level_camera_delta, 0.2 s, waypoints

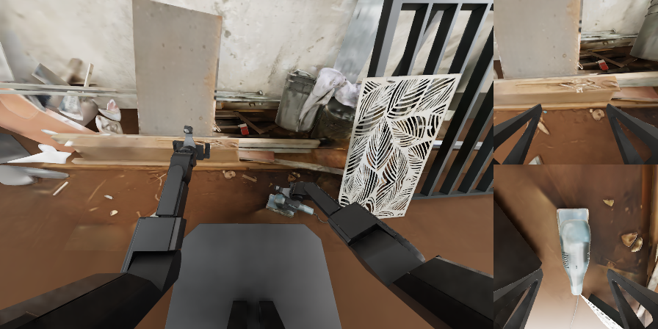R 237 752 215, 0 100 7, 38 -6 92, 99. L -233 505 398, -7 53 85, 99 13 0, 99. Base. Camera 941, 0 87 50, 100 0 0

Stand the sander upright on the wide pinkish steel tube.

R498504497498498499499 L500500500 B500500500
